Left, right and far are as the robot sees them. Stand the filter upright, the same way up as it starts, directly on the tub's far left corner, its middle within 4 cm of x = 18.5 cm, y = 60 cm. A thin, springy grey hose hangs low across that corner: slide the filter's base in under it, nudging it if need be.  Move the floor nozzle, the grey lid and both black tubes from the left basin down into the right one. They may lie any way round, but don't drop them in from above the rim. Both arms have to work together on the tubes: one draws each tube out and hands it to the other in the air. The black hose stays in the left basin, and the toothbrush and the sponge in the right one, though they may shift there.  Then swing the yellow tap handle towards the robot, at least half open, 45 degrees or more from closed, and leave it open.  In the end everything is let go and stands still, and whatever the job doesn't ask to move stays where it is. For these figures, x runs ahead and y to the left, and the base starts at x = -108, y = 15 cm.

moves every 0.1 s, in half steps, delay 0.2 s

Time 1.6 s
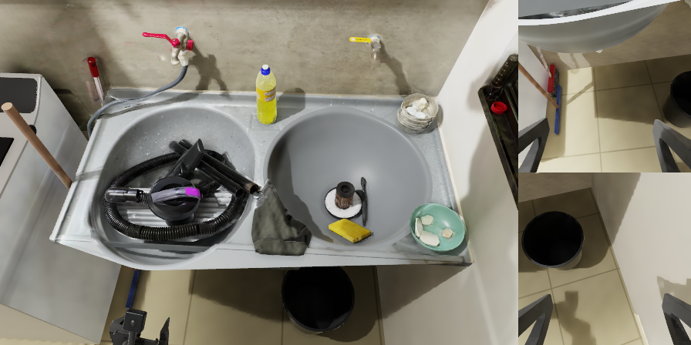C557 R583756274526576559594495465090e549747180 L430743307509553584598508485090e418747193

R525430487502508502500 L515414509504504496500
R513446491498506504500 L513434507504504496500
R509468487490508505500 L510460503
R513446491498506504500 L513438505504502496500
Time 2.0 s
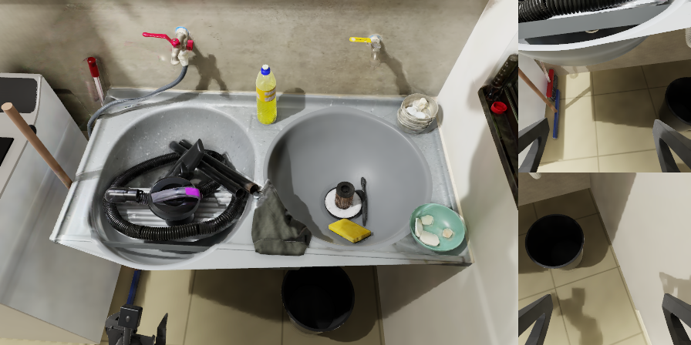C557 R586746272527577558592496462090e548737180 L431733308511552584598506483090e419738192

R513450491498506504500 L510454501
R509468487490508503500 L508462503
R513446491498506502500 L513434507503504494500
R513450491496506504500 L516450502499504494500
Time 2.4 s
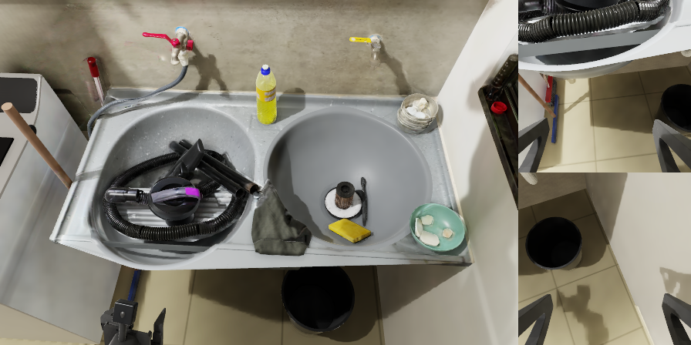C557 R587740271527578556591498458090e547728181 L431725309512550586599505483090e419729192

R509470489492506505500 L510464503
R515446488498508504500 L511436507504502496500
R513448487494508505500 L514450503
R521438488498508502500 L515430507504504496500
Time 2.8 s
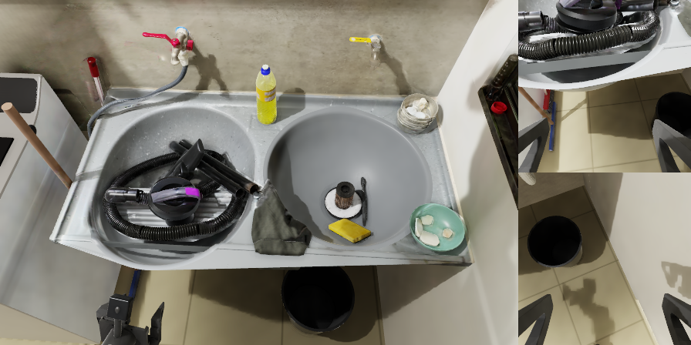C557 R588734270526580553590500456090e546718181 L432718310514550586598502482090e420720191

R509452489492506505500 L513448505e498436496
R517442490498508504500 L515436505502504496500
R511456489493508507500 L512454503
R509470491492506503500 L508474501
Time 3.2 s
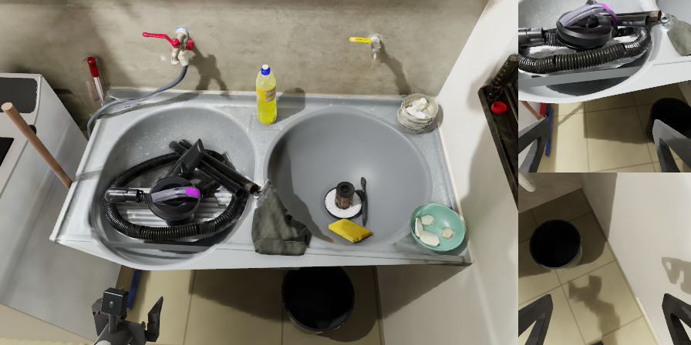C557 R590725270527581552588502452090e546709182 L434708311518547586598500480090e420711191

R501488492494502503500 L506490499
R501494494 L506500497
R503498494 L506500499
R504500496 L506500499
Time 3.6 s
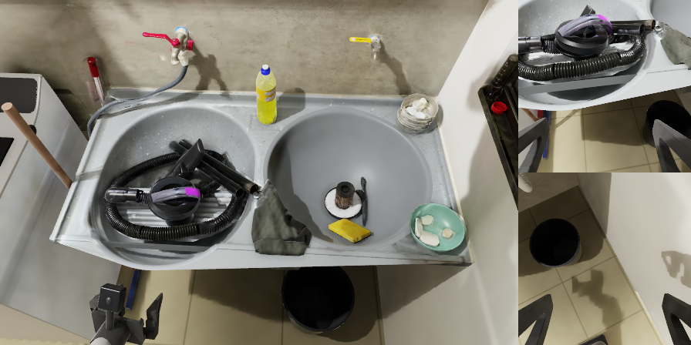C557 R592720269527582550587501450090e545702183 L435704311518547587598499480090e420705190

hold
hold
hold
hold
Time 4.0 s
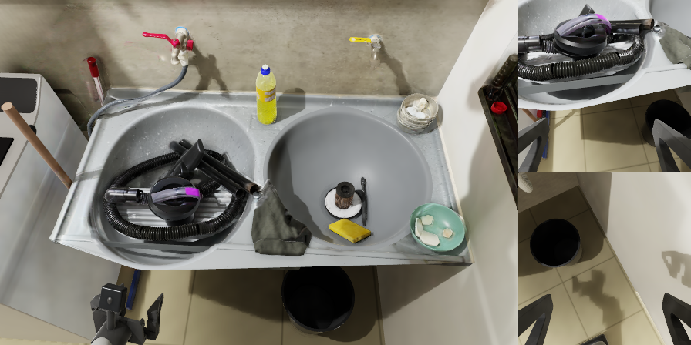C557 R591720269527582550587502450090e545702183 L436705311519547586598499479090e420704191

hold
B504501500
B509503500
B514504499
L500496500 B517506499
L498496500 B518506499
L498496500 B518507499
L498496500 B518506499
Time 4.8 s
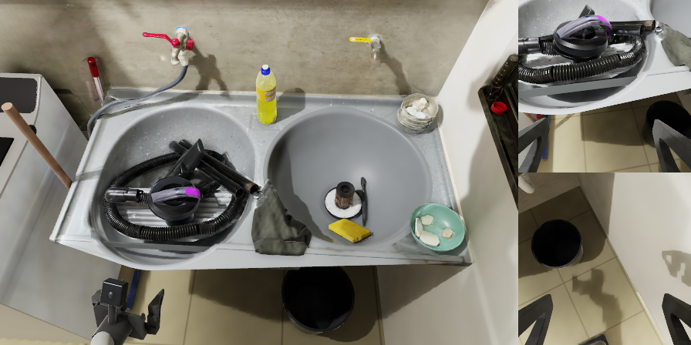C557 R591720273527582550587502450090e544702186 L435705315519547586598499479090e420704194

B518506499
L500496500 B518506499
L500496500 B518507499
B518507499
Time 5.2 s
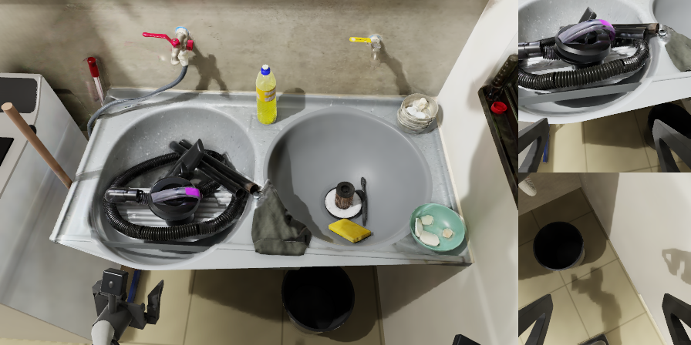C557 R590720277527582550587502450090e543702191 L434705320519547586598499479090e419704198

L500496500 B518507499
B518506499
B518506499
B518506499
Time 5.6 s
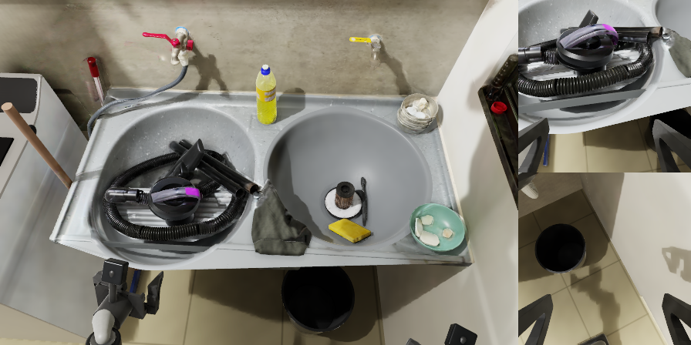C557 R589720282527582550587502450090e542702196 L433705325519547586598499479090e418704203

B518506499
B518506499
B518506499
B518507499
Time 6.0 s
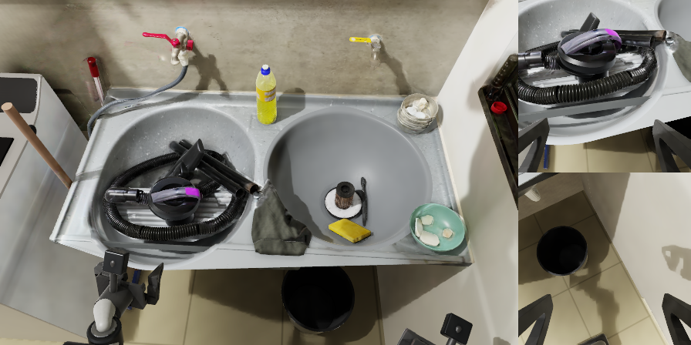C557 R588720286527582550587502450090e541702200 L433705329519547586598499479090e417704208

B518507499
B518507499
B518506499
B517506499
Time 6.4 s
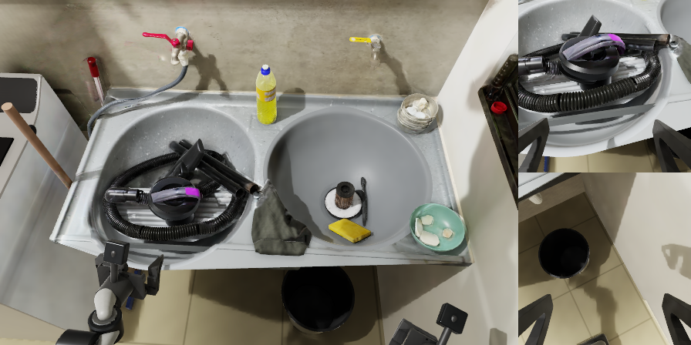C557 R587720291527582550586502450090e540702205 L432705334519547586598499479090e416704213

B517506499
B517506499
B518506499
B518506499
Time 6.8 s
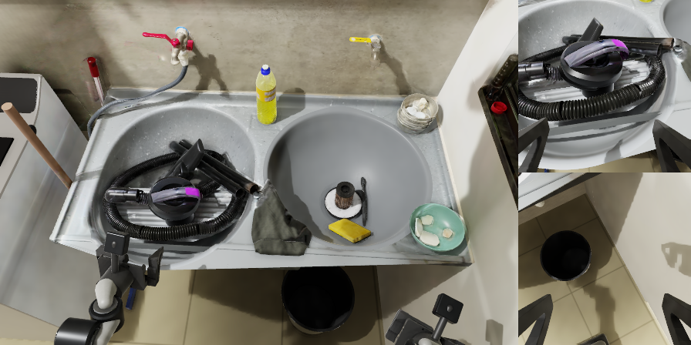C557 R587720295527582550586502450090e539702210 L431705339519547586598499478090e415704218

B518507499
B518507499
B518507499
B518506499
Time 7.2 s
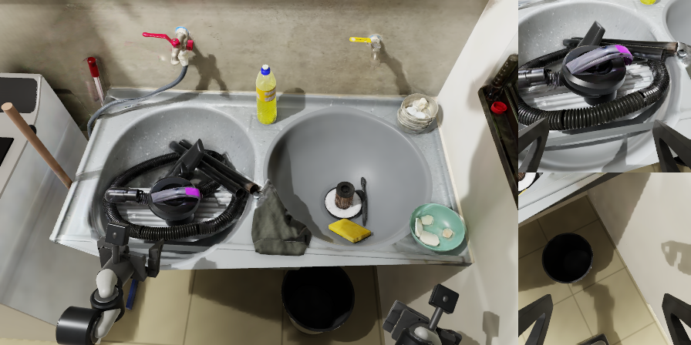C557 R586720300527582550586502449090e538702214 L431705344520547586598499478090e414704223

B518506499
B518506499
B518506499
B518506499
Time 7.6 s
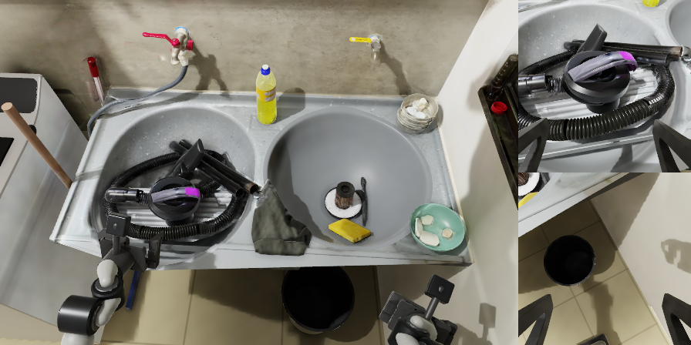C557 R585720305527582549586502449090e537702219 L430705349520547586598499478090e413704228

B518507499
B518507499
R500496500 B518507499
B518506499
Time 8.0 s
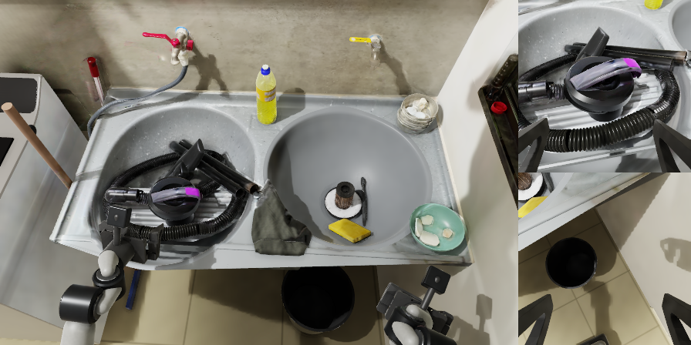C557 R584720309528582549586502449090e537702224 L429705354520547586597499478090e412704233

B518506499
R500496500 B518506498
B518506498
B518506499
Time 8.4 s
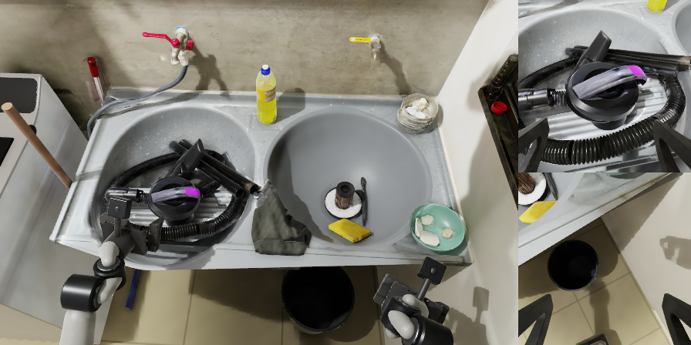C557 R584720314528583549586502449090e536702228 L429705359520547586597499478090e411704238

B518506499
B518507499
B518507499
B518507499
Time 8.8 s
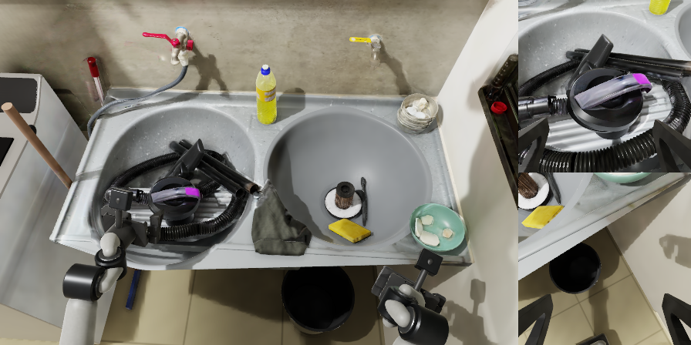C557 R583720318528583549586502449090e535702233 L428705364520547586597499477090e410704243

B518506499
B518506499
B518506499
B518506499
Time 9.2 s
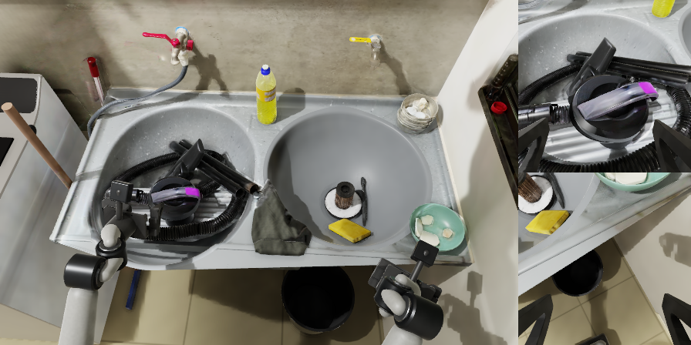C557 R582720323528583549586502449090e534702238 L427705368521547586597499477090e409704248

B518507499
B518507499
B518507499
B518506499
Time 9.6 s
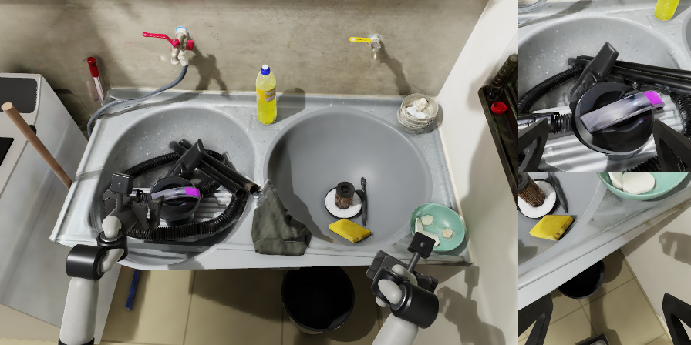C557 R582720327528583549586502448090e533702242 L427705373521547586597499477090e409704252

B518506499
B517506499
B517506499
B517506499
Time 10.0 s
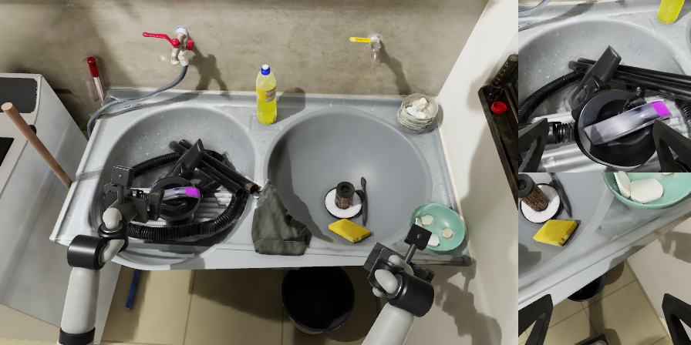C557 R581720332528583549586502448090e532702247 L426705378521547586597499477090e408704257

B518506499
B518507499
B518507499
B518507499
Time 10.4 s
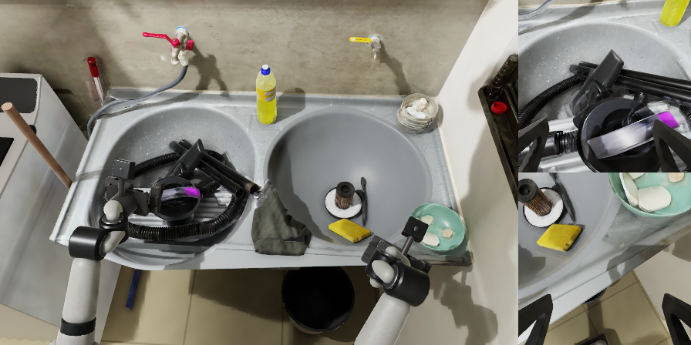C557 R580720336528583549585502448090e531702251 L426705383521547586597499477090e407704262

B518506499
B518506499
B518506499
B518506498
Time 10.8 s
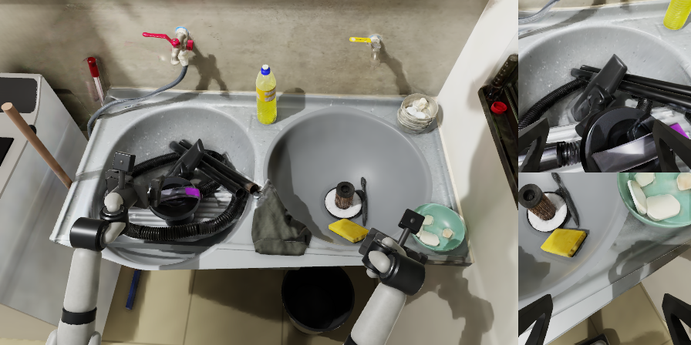C557 R579720341528583549585502448090e530702256 L425705388521547586597499476090e406704267

B518506499
B518506499
B518507499
B518507499
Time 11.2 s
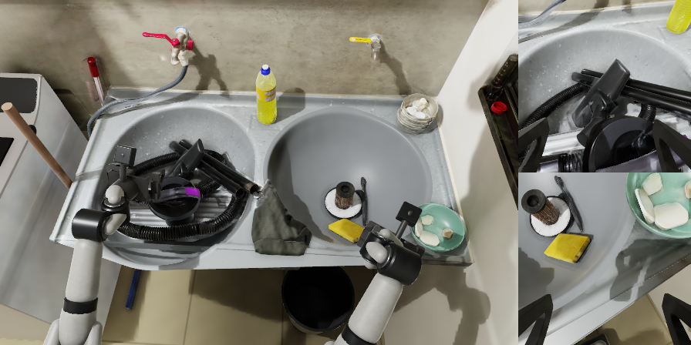C557 R579720346528583549585502448090e530702261 L425705393521547586597499476090e405704272

B518507499
B518506499
B518506499
B518506499
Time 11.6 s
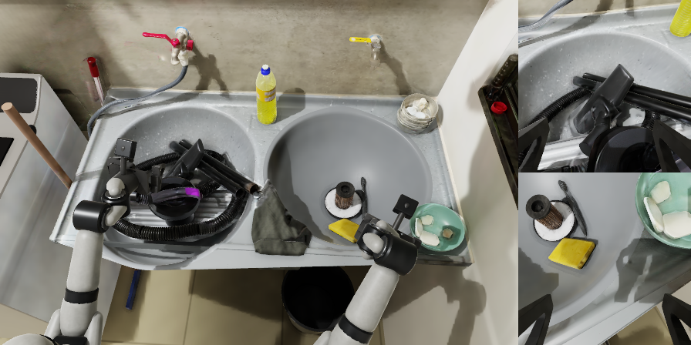C557 R578720350528583549585502448090e529702266 L424705398522547586597499476090e404704277

B518506499
B518507499
B518507499
B518507498
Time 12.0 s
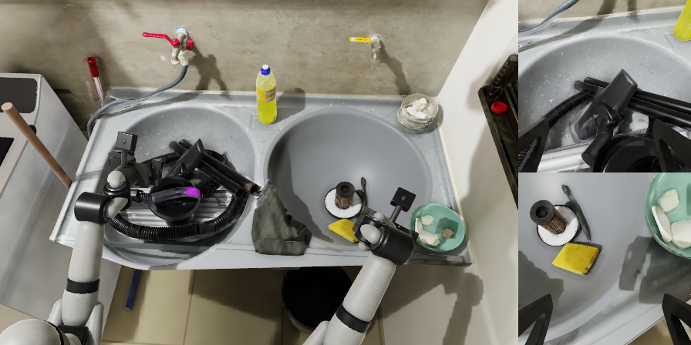C557 R578720355529583549585502447090e528702270 L423705403522547586597499476090e404704282

B518506498
B518506499
B518506499
B518506499
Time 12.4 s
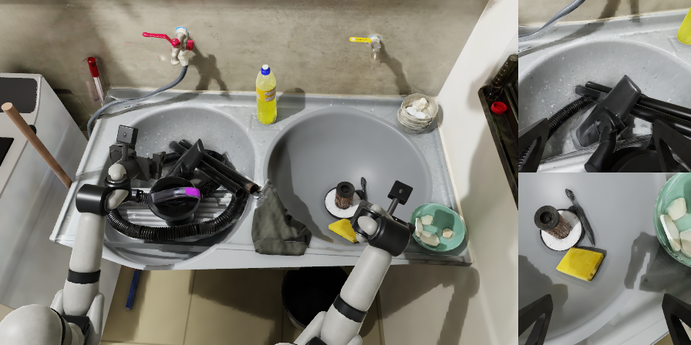C557 R577720359529583549585502447090e527702275 L423705408522547585597499476090e403704287

B518506499
B518506499
B517507499
B517507499
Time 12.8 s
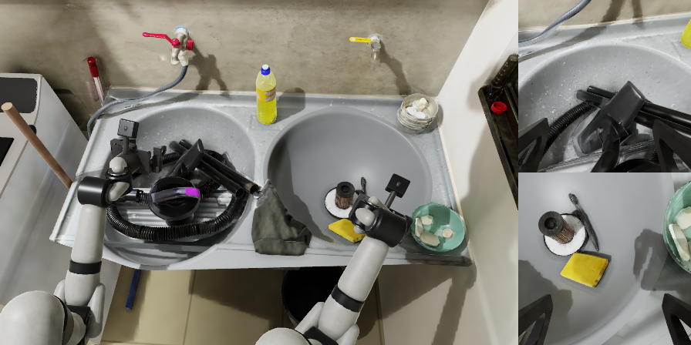C557 R576720364529583549585502447090e526702280 L422705412522547585597499475090e402704292

B517507499
B518506499
B518506499
B518506499
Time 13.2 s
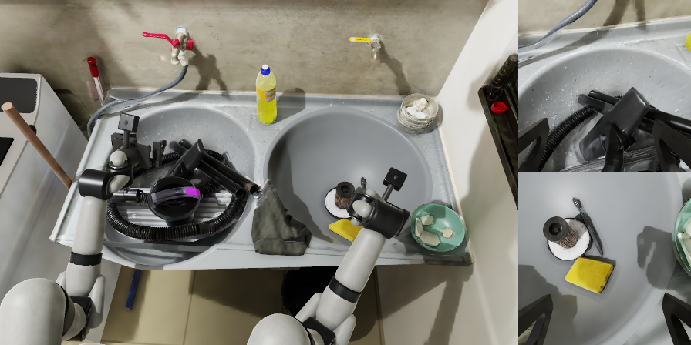C557 R576720368529583548585502447090e525702284 L422705417522547585597499475090e401704297

B518506499
B518506499
B518507499
B518507499
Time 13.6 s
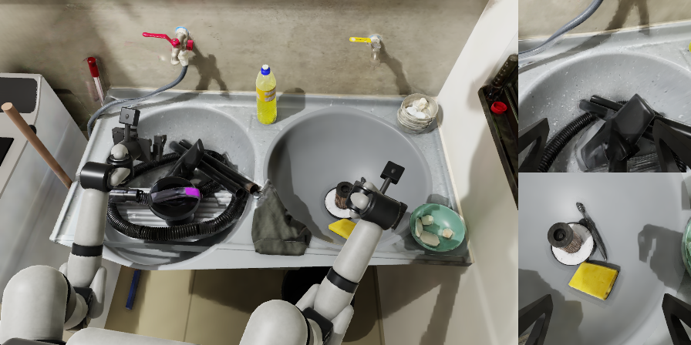C557 R575720373529583548585502447090e525702289 L421705422522547585597499475090e400704302

B518507499
B518506499
B518506499
B518506499
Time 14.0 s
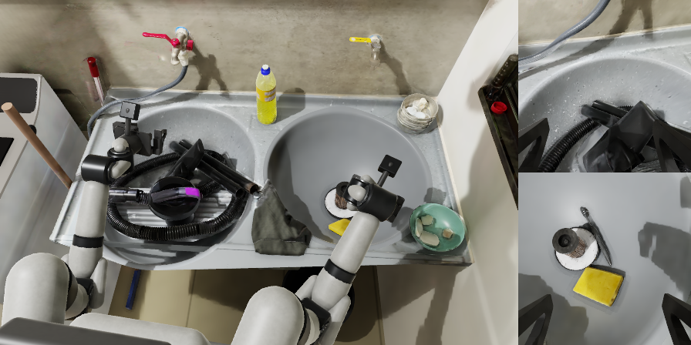C557 R574720378529583548584502446090e524702294 L421705427523547585597499475090e400704307

B518506499
B518506498
B518507499
B518507499
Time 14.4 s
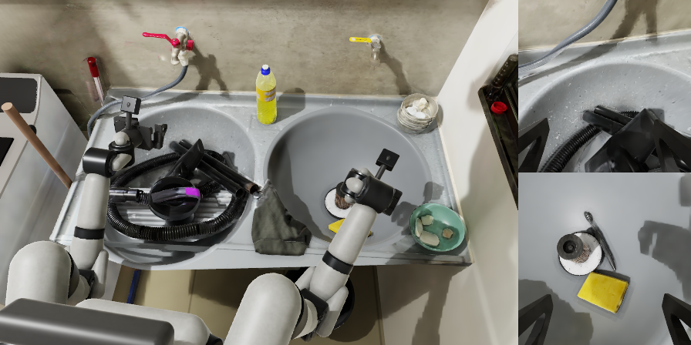C557 R574720382529583548584502446090e523702298 L420705432523547585597499475090e399704312

B518507499
B518506499
B518506499
B518506499
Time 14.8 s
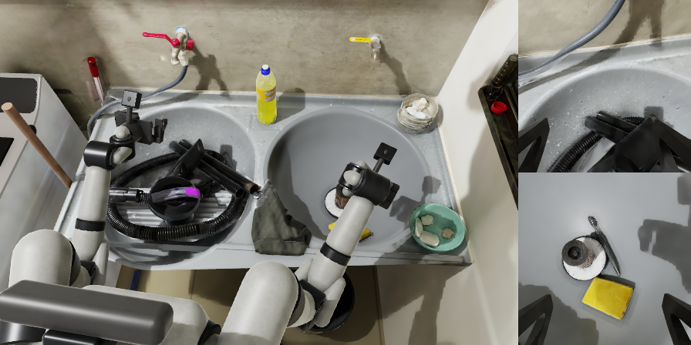C557 R573720387529583548584502446090e522702303 L420705437523547585597499474090e398704317

B518506499
B518507499
B518507499
B518507499
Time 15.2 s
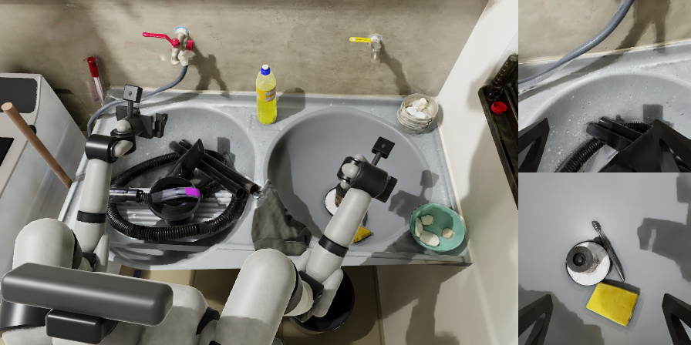C557 R573720391529583548584502446090e522702308 L419705442523547585597499474090e398704321

B517506499
B517506499
B517506499
B518506499
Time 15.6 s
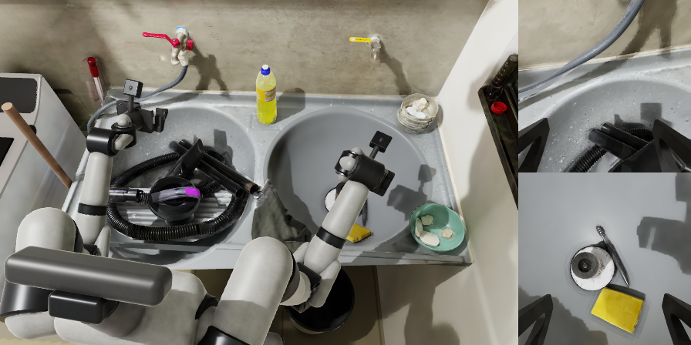C557 R572720396529583548584502446090e521702312 L419705447523547585597499474090e397704326

B518506499
B518506499
B518507498
B518507499
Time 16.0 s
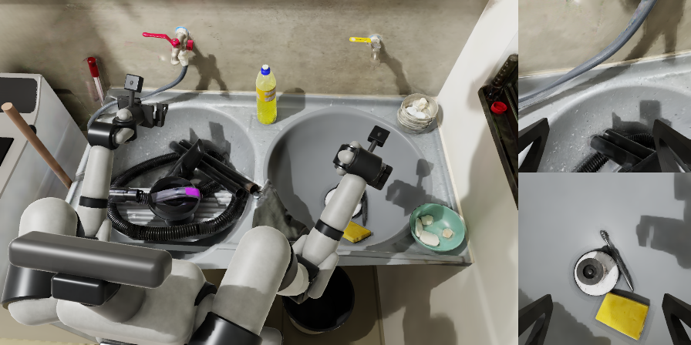C557 R572720401530583548584502446090e520702317 L418705452523547585597499474090e396704331

B518507499
B518506499
B513505499
B508503499
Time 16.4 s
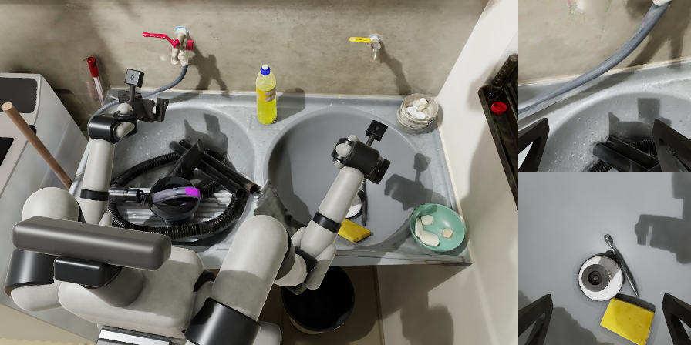C557 R571720405530583548584502445090e519702321 L418705456524547585596499474090e395704336

hold
hold
hold
hold
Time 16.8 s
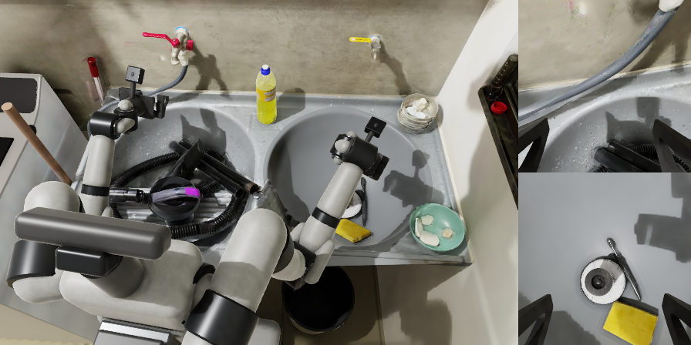C557 R571720407530583548584502445090e520702321 L418705458524547585596499473090e395704338

R495522497500492498500
R491546495501482496500
R490568489501476494500
R488570488501474494500
R488564490501474494500e523508440
R487562492501474496500e518504447
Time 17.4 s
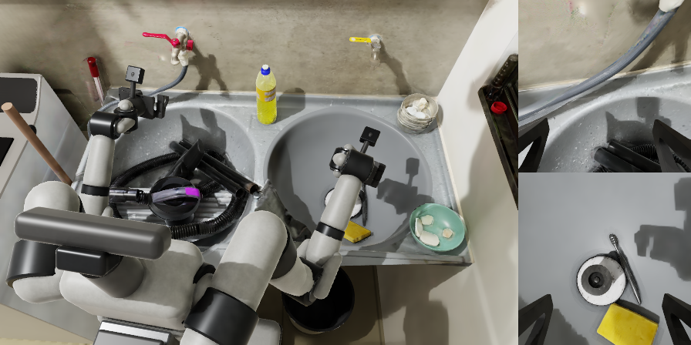C557 R570731405527581551589499455090e524704314 L418705458524547585596499473090e395704338

R489562492501476494500
R490564489501474494500
R495540493499484496500
R496540488497488496500
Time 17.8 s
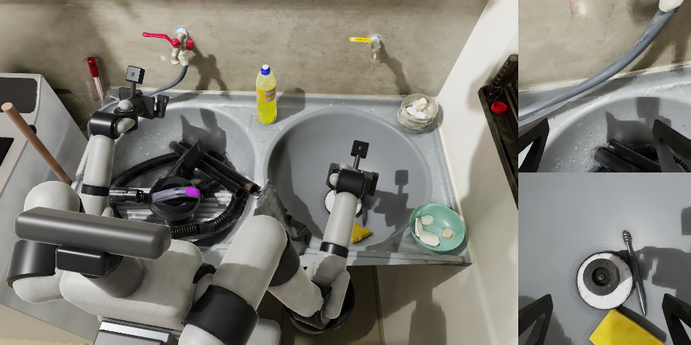C557 R567744405518579559597497474090e529705302 L418705458524547585596499473090e395704338

R491538497501484496500
R491536497501484496500
R496532488498492498500
R493522495500492498500
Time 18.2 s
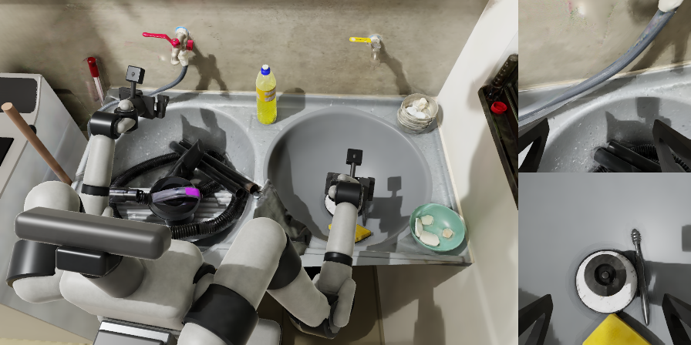C557 R566751403516578560598494483090e532704298 L418705458524547585596499473090e395704338

R492518501502490498500
R493520497500490498500
R493522495500492500500
R493518497500492500500
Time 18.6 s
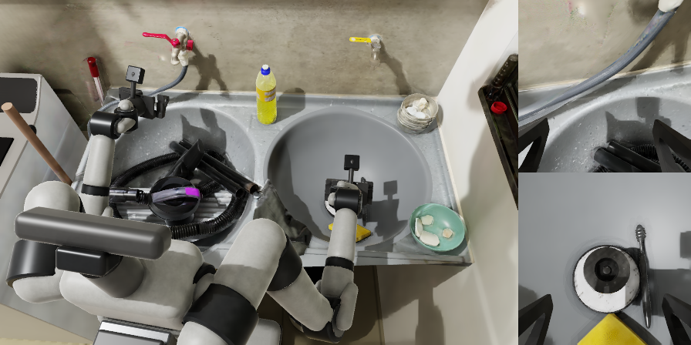C557 R566754403514578561599493487090e533704296 L418705458524547585596499473090e395704338

R493518497500492498500
R493518497500492498500
R493514497
R493508497
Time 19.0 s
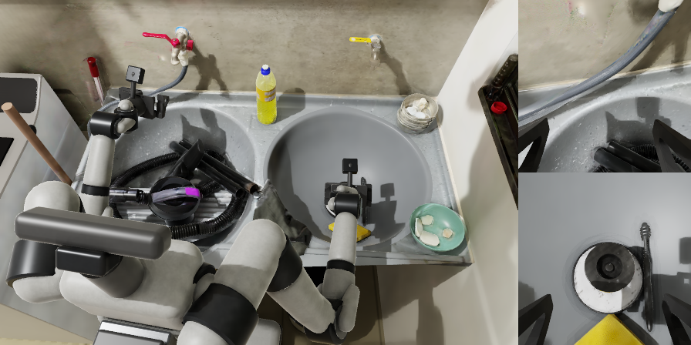C557 R565758403512577562599492492090e534703295 L418705458524547585596499473090e395704338

R496502499
R494502499
R494502501
R494502501
hold
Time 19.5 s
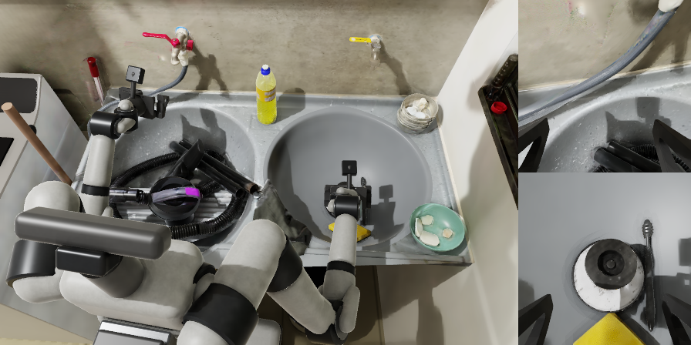C557 R565759402511578562599492492090e534703294 L418705458524547585596499473090e395704338

hold
hold
R506516509 L503498495502504500500
R515532520496500501500 L507498493502510498500
R516540526 L508502489502514498500
